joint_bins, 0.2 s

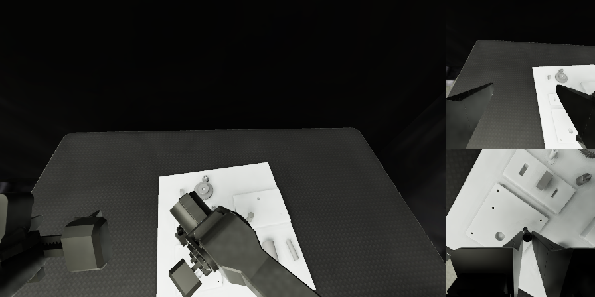R joints 40 119 95 -56 0 0, 335 36 59, 13 12 -98, 65 -76 -1, 10. L joints 0 71 75 -45 -1 -1, 354 254 277, 75 2 -66, 3 -100 1, 86. Camera 232 25 602, 61 -6 -79, -7 -100 3

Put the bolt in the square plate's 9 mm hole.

128 128 128 129 128 127 21 128 128 128 128 128 128 255
